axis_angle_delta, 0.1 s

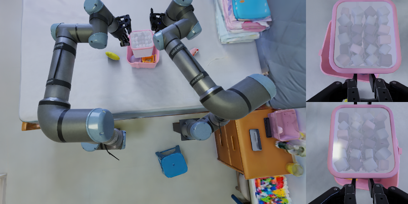R 591 -97 280, -2 35 -94, 100 5 0, 27. L 586 69 278, 2 -35 -94, -100 -6 0, 27. Camera 90 -6 1091, 13 -5 -99, -9 -100 4

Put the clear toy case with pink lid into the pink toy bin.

right position: 1.8 -0.2 0.0; rotation: 0.00 0.00 -1.00 2.5; gripper: 2.6
left position: 2.4 -0.5 0.0; rotation: -0.03 -0.02 -1.00 3.0; gripper: 2.6
